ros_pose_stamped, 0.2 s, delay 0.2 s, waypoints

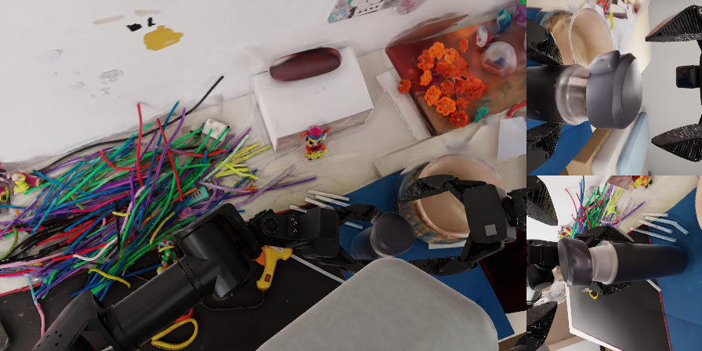R 201 -197 265, 17 74 -65, -97 25 3, 92. L 196 -206 150, -37 -87 -32, -92 38 1, 67. Camera 179 46 1004, 24 -9 -97, -34 -94 0
right_pose: {position: {x: 0.2014, y: -0.1969, z: 0.2651}, orientation: {x: -0.550, y: 0.722, z: 0.267, w: 0.324}}
right_gripper: {position: 0.0924}
left_pose: {position: {x: 0.1960, y: -0.2063, z: 0.1504}, orientation: {x: 0.453, y: -0.674, z: 0.321, w: 0.487}}
left_gripper: {position: 0.0674}

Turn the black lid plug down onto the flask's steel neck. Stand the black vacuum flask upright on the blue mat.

right_pose: {position: {x: 0.2000, y: -0.1971, z: 0.2772}, orientation: {x: -0.632, y: 0.721, z: 0.193, w: 0.210}}
left_pose: {position: {x: 0.1965, y: -0.2065, z: 0.1504}, orientation: {x: 0.456, y: -0.674, z: 0.318, w: 0.486}}
left_gripper: {position: 0.0264}
